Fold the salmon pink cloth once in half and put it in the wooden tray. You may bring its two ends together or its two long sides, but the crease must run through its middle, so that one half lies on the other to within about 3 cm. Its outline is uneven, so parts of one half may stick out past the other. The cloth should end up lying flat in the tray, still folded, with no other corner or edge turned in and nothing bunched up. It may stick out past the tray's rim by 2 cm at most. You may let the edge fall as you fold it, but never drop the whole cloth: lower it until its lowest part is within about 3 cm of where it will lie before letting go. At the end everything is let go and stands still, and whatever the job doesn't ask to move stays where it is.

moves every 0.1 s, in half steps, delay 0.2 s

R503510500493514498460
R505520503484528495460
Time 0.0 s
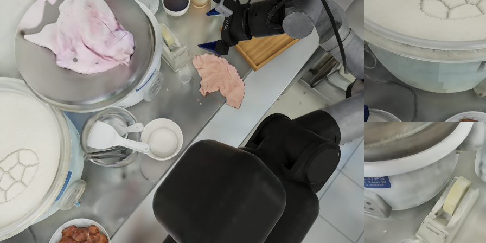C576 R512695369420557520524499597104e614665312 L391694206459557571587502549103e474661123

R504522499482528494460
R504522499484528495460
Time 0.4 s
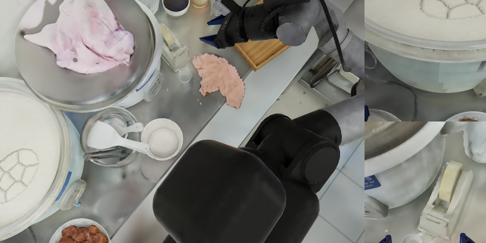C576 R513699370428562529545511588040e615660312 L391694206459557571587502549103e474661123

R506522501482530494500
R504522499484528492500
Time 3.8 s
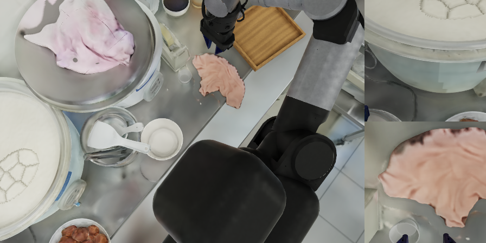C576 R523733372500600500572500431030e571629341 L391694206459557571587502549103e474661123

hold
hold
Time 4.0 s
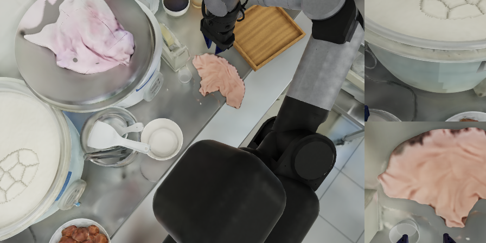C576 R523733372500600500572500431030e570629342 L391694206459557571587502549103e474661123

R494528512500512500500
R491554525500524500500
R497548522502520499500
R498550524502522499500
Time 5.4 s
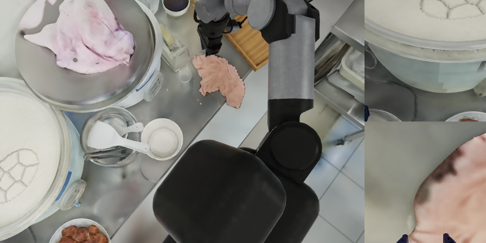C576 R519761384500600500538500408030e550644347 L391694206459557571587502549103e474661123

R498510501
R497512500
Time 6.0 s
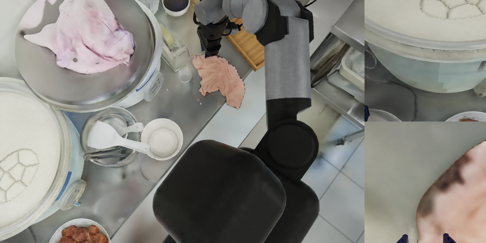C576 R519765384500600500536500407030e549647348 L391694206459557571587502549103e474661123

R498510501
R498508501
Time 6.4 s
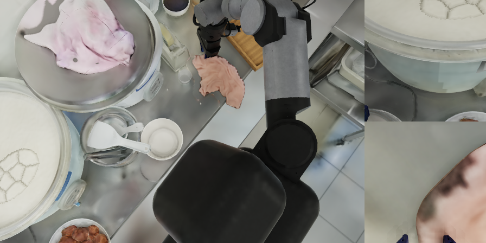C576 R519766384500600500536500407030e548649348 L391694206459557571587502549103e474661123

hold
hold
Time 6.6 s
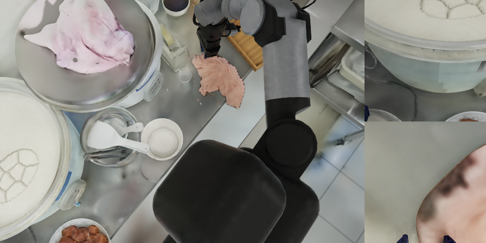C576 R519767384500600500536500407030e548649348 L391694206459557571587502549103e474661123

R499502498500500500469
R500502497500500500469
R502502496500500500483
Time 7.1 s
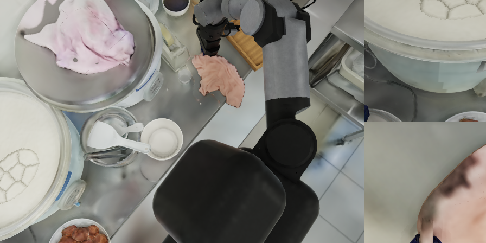C576 R518767385500600501536501407010e548649348 L391694206459557571587502549103e474661123

R503502498499500498490
hold
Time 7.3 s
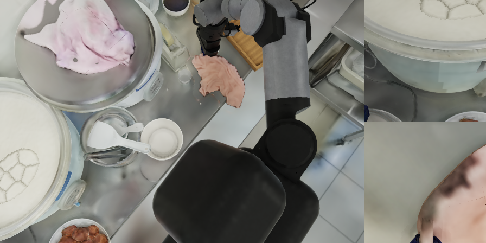C576 R518767385500600500536500407010e548649348 L391694206459557571587502549103e474661123

hold
hold
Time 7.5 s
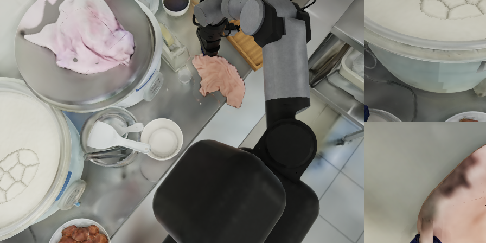C576 R518767385500600500536500407010e548649348 L391694206459557571587502549103e474661123

hold
R503470495499498508490
R507440492498498517490
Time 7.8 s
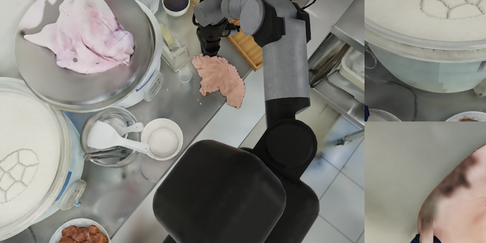C576 R518767385500600500536500407010e549648348 L391694206459557571587502549103e474661123

R508420491508496527490
R510418477515494532491
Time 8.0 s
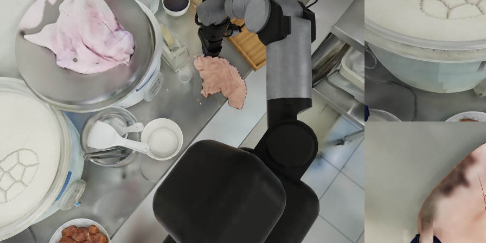C576 R521761383495600499537500407010e555643347 L391694206459557571587502549103e474661123

R518426455516492533491
R522432450520490532491
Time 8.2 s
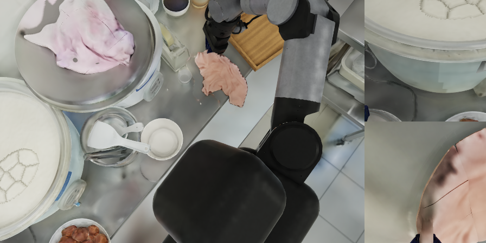C576 R523753381485599504539510408010e568637344 L391694206459557571587502549103e474661123

R523446444521490530491
R519458447519490528491
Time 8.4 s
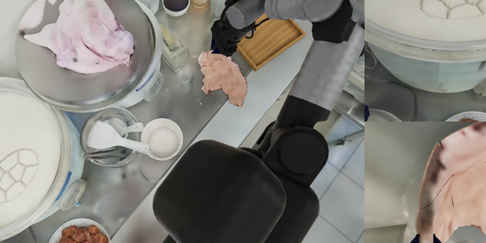C576 R527746377474596511541521411010e585635337 L391694206459557571587502549103e474661123

R511470466513492520491
R520480464516494518491
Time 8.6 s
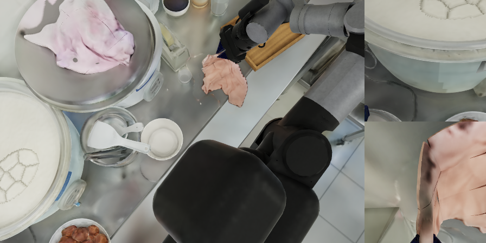C576 R530742371464592517542532415009e599638329 L391694206459557571587502549103e474661123

R530480457524492522491
R526490462515494516491
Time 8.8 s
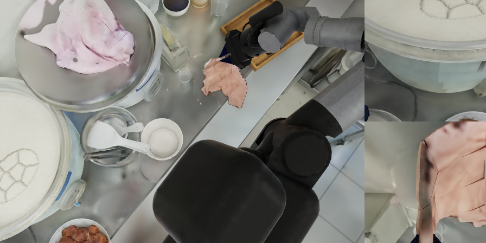C576 R532740367458588521542539418009e608640321 L391694206459557571587502549103e474661123

R526498465518494516491
R534502459526492520491
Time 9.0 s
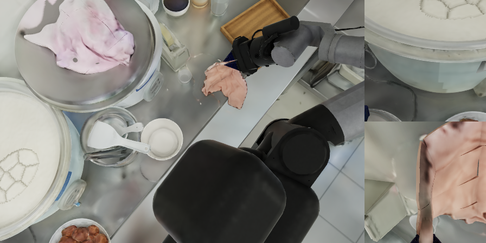C576 R535740362453585525542547422009e614643312 L391694206459557571587502549103e474661123

R525504467515498513491
R519508472518500514491
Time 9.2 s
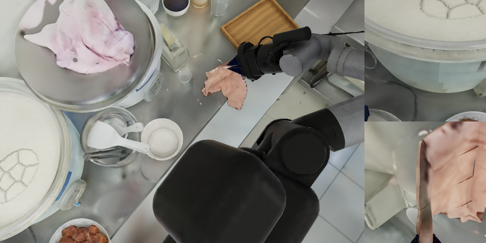C576 R539740357446578531542557430009e619646303 L391694206459557571587502549103e474661123

R527516463529494518491
R520516474514500515491
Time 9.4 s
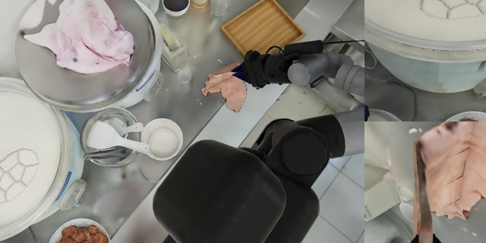C576 R542741353441572536541566437009e623656286 L391694206459557571587502549103e474661123

R518520481517498515491e482588400
R528532471528492516491
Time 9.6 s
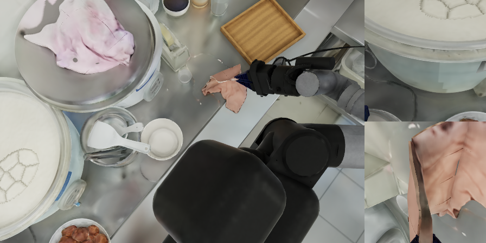C576 R544743350438568539538569439009e623662278 L391694206459557571587502549103e474661123

R524528479517500512491
R522536486510496503491
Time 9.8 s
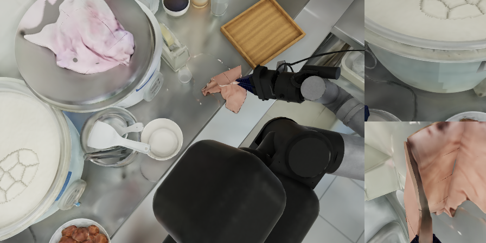C576 R546745346432560542537577449009e620671268 L391694206459557571587502549103e474661123

R525544480513488497491
R522536486509494498491
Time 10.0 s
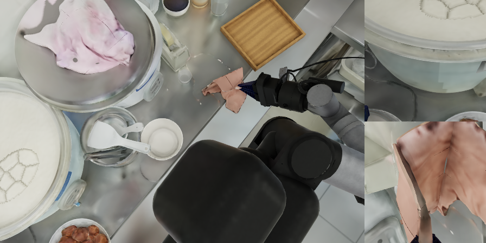C576 R547748345431558543537580453009e617678261 L391694206459557571587502549103e474661123

R517534492502496493491
R512534493500494487491
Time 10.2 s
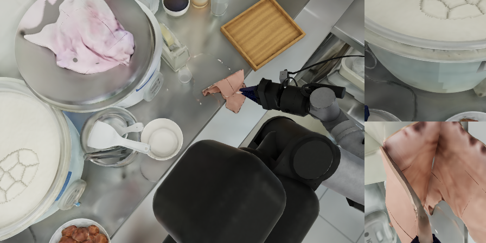C576 R549752342429556543539582458009e615681259 L391694206459557571587502549103e474661123

R508528494501492489491
R508520497501496492492
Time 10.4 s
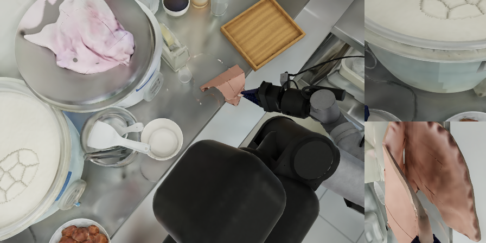C576 R551756341431560541544579459009e615681260 L391694206459557571587502549103e474661123

R506518501501498492492
R504516502501498492492
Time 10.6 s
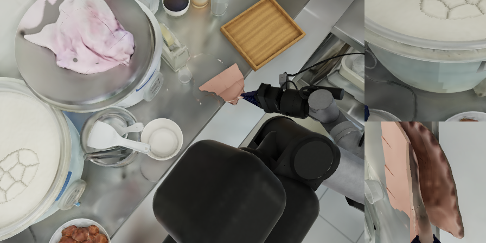C576 R551758340432562540548578460009e615681261 L391694206459557571587502549103e474661123

R503512500499498493492
R503510500499498493492
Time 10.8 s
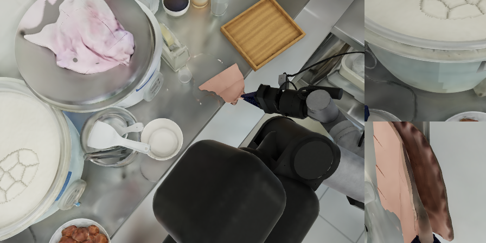C576 R552760340434564539551577461009e616680262 L391694206459557571587502549103e474661123

R501510502499498493492
R501510502
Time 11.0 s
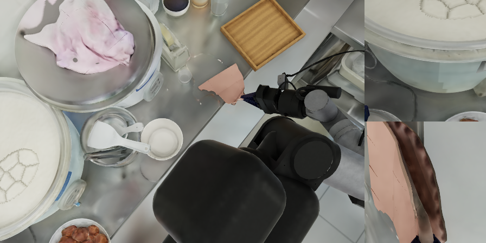C576 R552761340435566538553575461009e617679263 L391694206459557571587502549103e474661123

R504508502499498496492
R504510502501498494492
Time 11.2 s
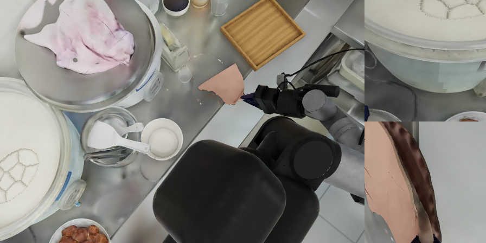C576 R552762340436567537555574461009e617679264 L391694206459557571587502549103e474661123

R501504504
R500502503
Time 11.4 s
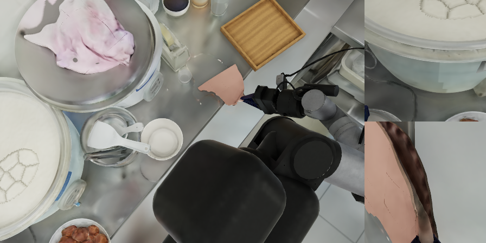C576 R552763340437569537557573462009e617679264 L391694206459557571587502549103e474661123

R502500503
R504500505
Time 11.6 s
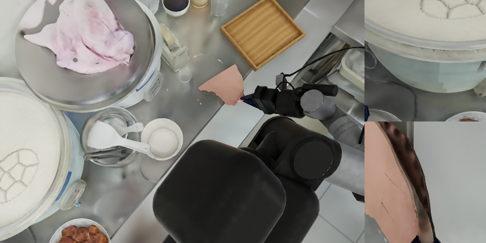C576 R552763339437569537557573462009e617678265 L391694206459557571587502549103e474661123

R504500505
R502500506
R501500504
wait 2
R501500502500502500517
R501500502500502500517
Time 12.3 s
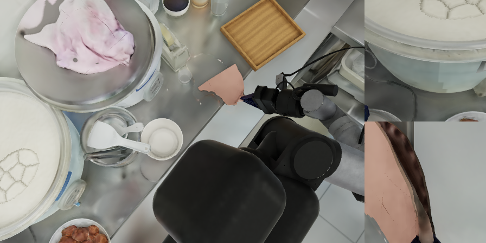C576 R552763340437569537557573462009e617679265 L391694206459557571587502549103e474661123

R499500498500500500512
hold
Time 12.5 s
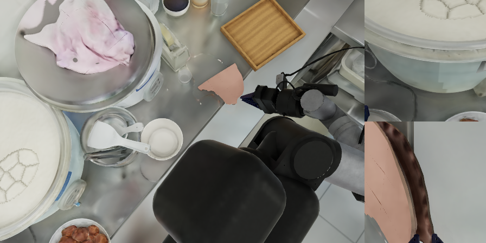C576 R552763340438569537557573461023e617679265 L391694206459557571587502549103e474661123

hold
hold
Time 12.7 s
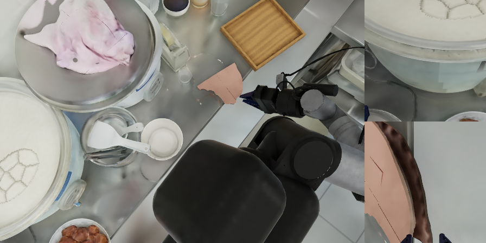C576 R552763340438569537557573461024e617679265 L391694206459557571587502549103e474661123

hold
R510486490504490489500
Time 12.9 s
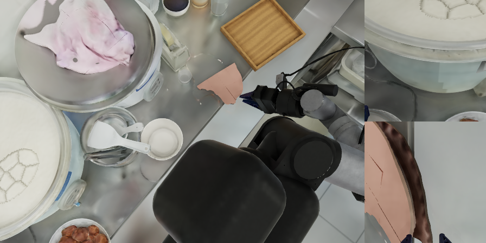C576 R552763340438569537557573461024e617679265 L391694206459557571587502549103e474661123

R518470481507478479500
R511464491510474477500
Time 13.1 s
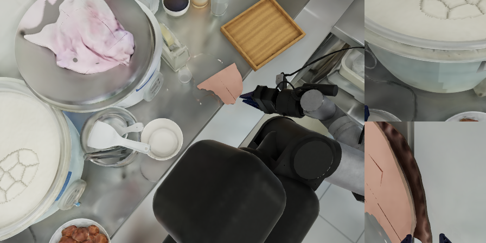C576 R553762339439570536560571464024e619676265 L391694206459557571587502549103e474661123

R503470500512474476500
R498470504512474476500
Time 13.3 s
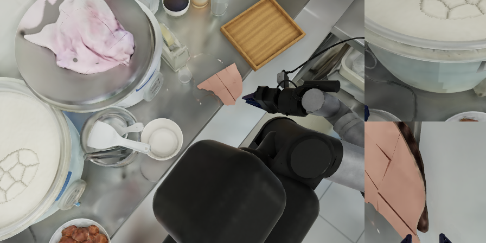C576 R555759338442574533569566472024e621670267 L391694206459557571587502549103e474661123

R498470507510474477500
R496470508510474477500
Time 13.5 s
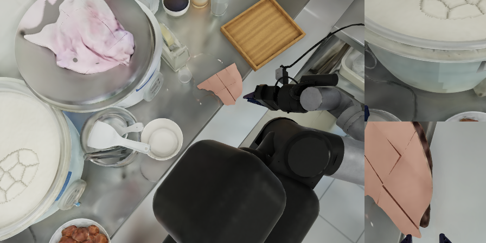C576 R555756338446578531577560481024e622665271 L391694206459557571587502549103e474661123

R498472507509474475500
R498476514510474477500
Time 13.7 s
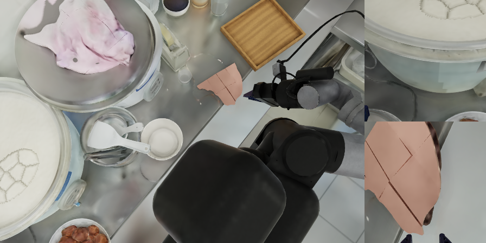C576 R555753339450582529584554491024e623660276 L391694206459557571587502549103e474661123

R499480521510474477500
R500484526510476477500
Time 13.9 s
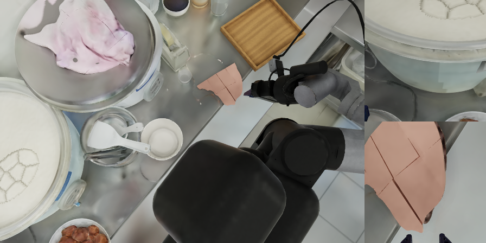C576 R555751340455585528589546501024e624657281 L391694206459557571587502549103e474661123

R498484530512474476500
R496490518507484487500
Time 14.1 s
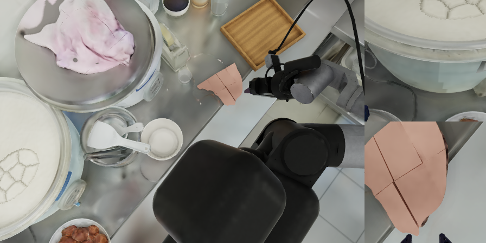C576 R555749343461588527592538510024e623655286 L391694206459557571587502549103e474661123

R495492516504486489500
R500492520506484485500
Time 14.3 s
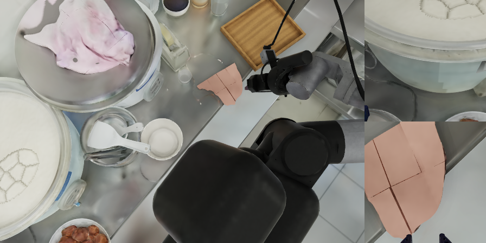C576 R555748345464589527593532518024e623653290 L391694206459557571587502549103e474661123

R498490524507484487500
R497494510504492492500
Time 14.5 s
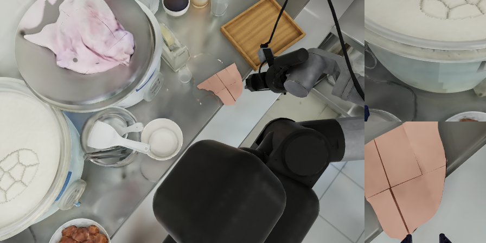C576 R555747347468591527594526524024e622652293 L391694206459557571587502549103e474661123

R497496510503494495500
R497496510502492493500
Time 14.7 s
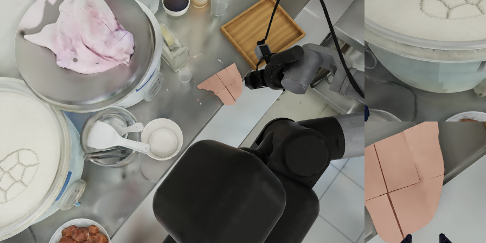C576 R555747348470591527594523527024e622652296 L391694206459557571587502549103e474661123

R500494513504490492500
R500494513504492492500
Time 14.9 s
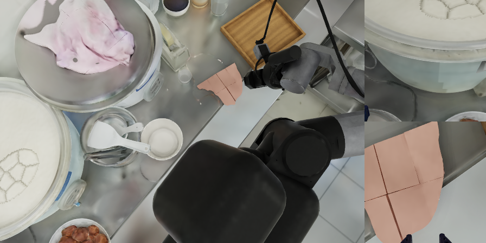C576 R555746349471592527593520530024e621651297 L391694206459557571587502549103e474661123

R500496513504492492500
R499494511505492493500
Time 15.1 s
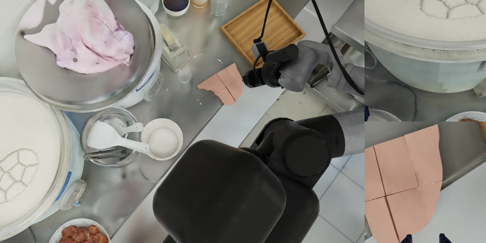C576 R555746350473593527593517532024e621650299 L391694206459557571587502549103e474661123

R499496508503494495500
R497498502
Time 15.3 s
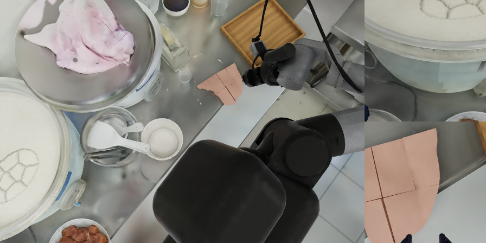C576 R555746351475593528592514535024e620650301 L391694206459557571587502549103e474661123

hold
hold
